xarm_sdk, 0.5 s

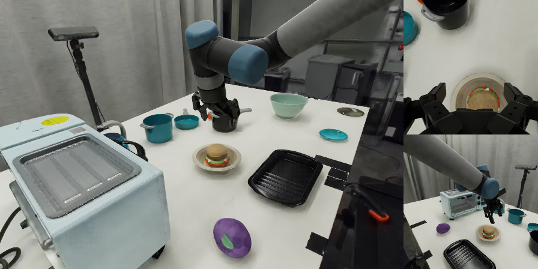R 614 -93 140, 6 -39 -92, -100 -7 -4, 85. Camera 286 491 442, 49 -74 -46, -84 -55 -3
arm.set_servo_cartesian([614.0, -93.0, 139.7, -177.6, -23.3, -87.0])
arm.set_gripper_position(849)

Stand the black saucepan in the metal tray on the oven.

arm.set_servo_cartesian([678.6, -252.9, 167.5, -178.0, -0.9, -123.9])
arm.set_gripper_position(850)
